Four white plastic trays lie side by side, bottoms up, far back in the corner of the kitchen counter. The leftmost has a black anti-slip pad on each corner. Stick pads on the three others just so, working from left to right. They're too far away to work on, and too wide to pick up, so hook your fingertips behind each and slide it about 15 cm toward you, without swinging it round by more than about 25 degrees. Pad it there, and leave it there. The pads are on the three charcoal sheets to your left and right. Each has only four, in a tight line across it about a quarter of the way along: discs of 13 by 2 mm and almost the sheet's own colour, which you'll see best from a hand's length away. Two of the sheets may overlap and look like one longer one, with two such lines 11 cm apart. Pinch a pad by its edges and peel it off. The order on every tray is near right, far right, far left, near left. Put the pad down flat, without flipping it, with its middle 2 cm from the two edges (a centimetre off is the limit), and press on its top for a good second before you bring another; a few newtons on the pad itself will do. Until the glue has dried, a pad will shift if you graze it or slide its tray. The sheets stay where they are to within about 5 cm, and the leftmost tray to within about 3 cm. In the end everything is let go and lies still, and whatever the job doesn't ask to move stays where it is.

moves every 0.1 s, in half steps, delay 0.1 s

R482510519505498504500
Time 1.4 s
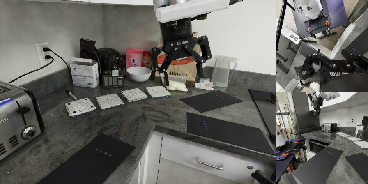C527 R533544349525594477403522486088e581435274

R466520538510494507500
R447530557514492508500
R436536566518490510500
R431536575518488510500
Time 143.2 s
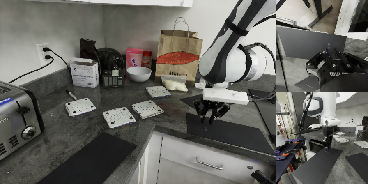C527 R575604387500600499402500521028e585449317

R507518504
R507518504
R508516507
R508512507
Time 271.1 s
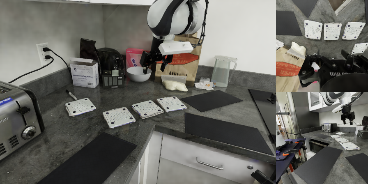C527 R520566427487596523411499454088e574451317

R506504495
R503502497
hold
hold
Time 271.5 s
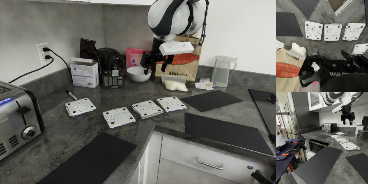C527 R520567426488597522411500454088e574451317

hold
hold
hold
hold
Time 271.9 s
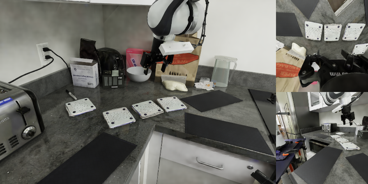C527 R520567426488597522411500454088e574451317

hold
hold
hold
hold
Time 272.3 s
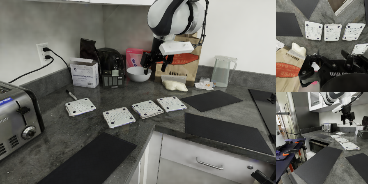C527 R520567426488597522411500454088e574451317

hold
hold
hold
hold
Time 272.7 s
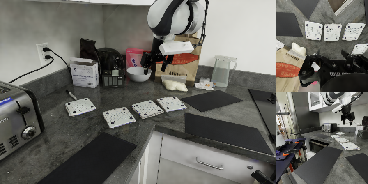C527 R520567426488597522411500454088e574451317

done
